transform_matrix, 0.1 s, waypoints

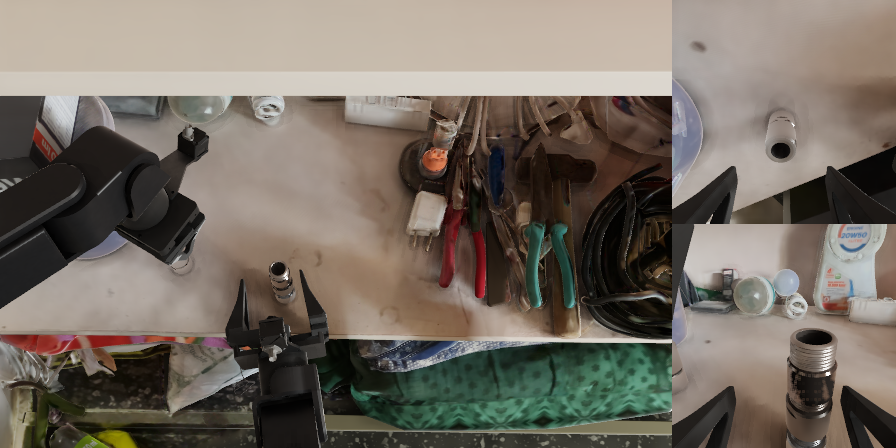R 492 -60 42, 98 18 0, 18 -98 0, 68. L 533 66 85, 2 0 -100, -50 -86 -1, 58. Camera 241 -154 728, 44 2 -90, 1 -100 -2
right matrix: 0.001 0.175 0.985 0.492 0.000 -0.985 0.175 -0.060 1.000 0.000 -0.001 0.042; gripper: 0.068
left matrix: 0.864 -0.503 0.016 0.533 -0.503 -0.864 0.003 0.066 0.012 -0.010 -1.000 0.085; gripper: 0.058

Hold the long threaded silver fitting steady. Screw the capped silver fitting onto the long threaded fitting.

right matrix: -0.004 0.174 0.985 0.495 -0.011 -0.985 0.174 -0.062 1.000 -0.010 0.006 0.044; gripper: 0.070
left matrix: 0.862 -0.507 0.014 0.533 -0.507 -0.862 0.004 0.064 0.010 -0.010 -1.000 0.082
